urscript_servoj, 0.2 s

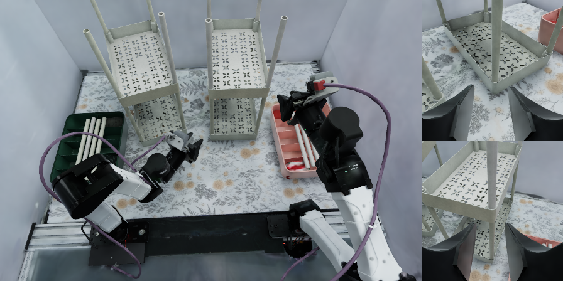R joints 13 39 57 -17 -4 0, 264 -232 387, 96 29 1, 29 -96 0, 34. L joints -49 92 18 77 -13 0, 290 33 139, 81 -58 5, -58 -82 0, 42. Camera -173 -25 929, 49 0 -87, -4 -100 -2
servoj([0.2258, 0.6855, 0.9963, -0.2999, -0.0703, 0.0060]) # right
rq_move(158) # right
servoj([-0.8591, 1.6071, 0.3119, 1.3498, -0.2327, 0.0043]) # left
rq_move(134) # left

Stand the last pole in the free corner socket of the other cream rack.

halt
